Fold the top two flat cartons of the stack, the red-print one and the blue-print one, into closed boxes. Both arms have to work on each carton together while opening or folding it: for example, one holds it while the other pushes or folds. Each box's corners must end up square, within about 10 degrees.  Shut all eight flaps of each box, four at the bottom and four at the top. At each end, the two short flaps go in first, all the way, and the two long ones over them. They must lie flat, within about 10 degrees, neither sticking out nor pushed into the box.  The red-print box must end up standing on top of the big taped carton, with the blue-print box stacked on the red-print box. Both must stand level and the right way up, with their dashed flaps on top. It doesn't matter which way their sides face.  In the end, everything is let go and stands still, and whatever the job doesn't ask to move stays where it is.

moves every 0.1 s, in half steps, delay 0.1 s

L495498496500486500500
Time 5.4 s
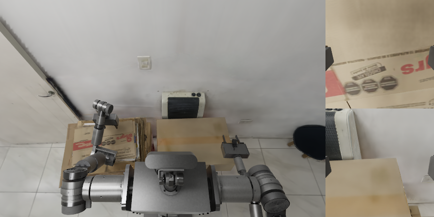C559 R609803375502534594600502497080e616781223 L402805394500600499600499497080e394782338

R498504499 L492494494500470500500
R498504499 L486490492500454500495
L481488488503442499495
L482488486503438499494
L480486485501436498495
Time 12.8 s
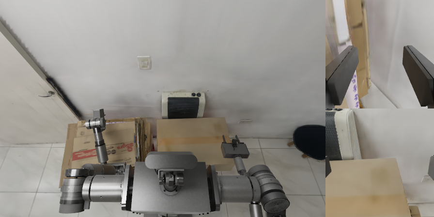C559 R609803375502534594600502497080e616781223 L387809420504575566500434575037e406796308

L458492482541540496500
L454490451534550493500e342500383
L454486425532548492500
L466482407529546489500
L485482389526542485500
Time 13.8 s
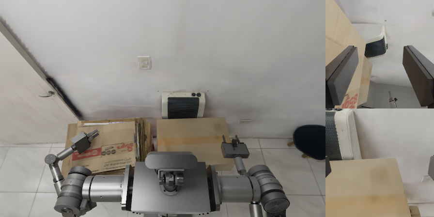C559 R609803375502534594600502497080e616781223 L383795377570515570511401510037e378792258

L516496378515482487500e625502404
L518502379511470490500e666494400
L523502377511466490500
L523502377511464490500
L524506380507464488500
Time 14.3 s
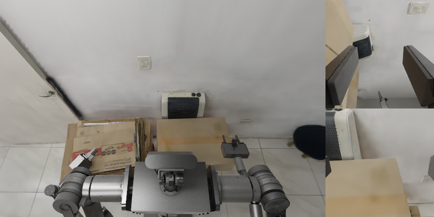C559 R609803375502534594600502497080e616781223 L388793345553498585502400496037e410787237

L524510386507464490500
L529526419503472493500
L532540451496480494500
L536548483492488499500e544466480
L538556503490494502500e503462453
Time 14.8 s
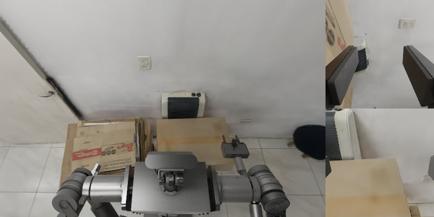C559 R609803375502534594600502497080e616781223 L396800327532495594499400495037e437776227

L534546506491500500500
L524538504491500500500
L511518505e491488481
L505504498e492492488
L503500499
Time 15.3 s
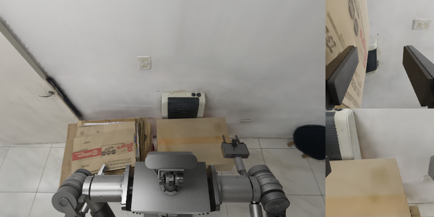C559 R609803375502534594600502497080e616781223 L401809328532501595500400501037e437771221

hold
hold
L499510502
L498520504
L498528504e463502484
L498532504e453500477
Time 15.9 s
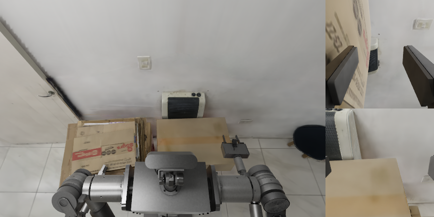C559 R609803375502534594600502497080e616781223 L401812329531500595501400499037e435772220

L501534498
L500530500
L494518499e465498485
L487508501501498498500e460492476
L471506496498494499500
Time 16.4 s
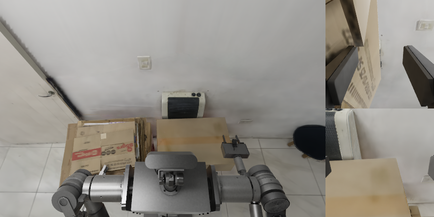C559 R609803375502534594600502497080e616781223 L399818329531500595500400499037e427772217

L451502498500488500500
L438500497500484500500
L431502498500482500500e473492486
L435500498500482500500e470492485
L441502496498484499500
